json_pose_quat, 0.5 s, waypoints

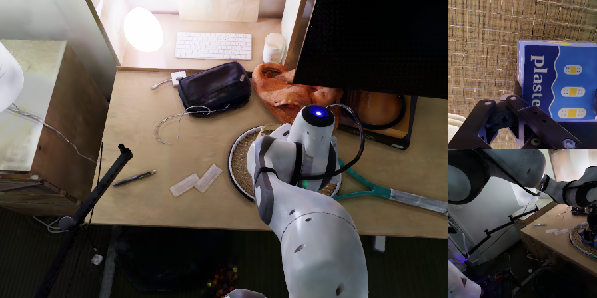R 684 18 34, -11 -3 -99, -96 -27 11, 68. Camera 337 71 967, 36 16 -92, 40 -92 0
{"arm": {"position": [0.684, 0.018, 0.034], "rotation": [0.045, 0.796, -0.603, -0.035], "gripper": 0.068}}

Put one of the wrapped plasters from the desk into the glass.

{"arm": {"position": [0.684, 0.020, 0.054], "rotation": [0.045, 0.796, -0.602, -0.037], "gripper": 0.088}}
